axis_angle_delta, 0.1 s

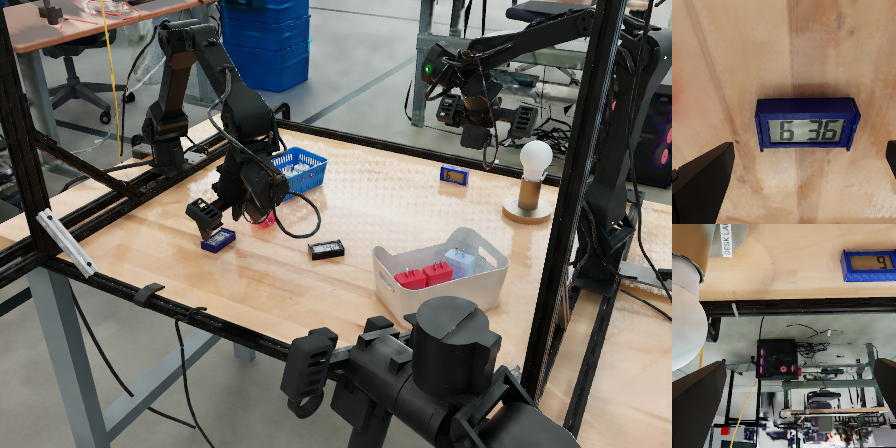R 201 -202 167, 70 -2 -71, 2 100 -1, 80. L -181 174 45, 1 38 -93, -100 4 0, 79. Camera -984 -504 647, 76 41 -50, 48 -88 0

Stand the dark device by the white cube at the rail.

right rotation: -0.95 0.30 0.06 0.1; gripper: 8.0
left position: 0.0 0.1 -1.4; rotation: -0.76 0.45 -0.47 0.4; gripper: 8.0
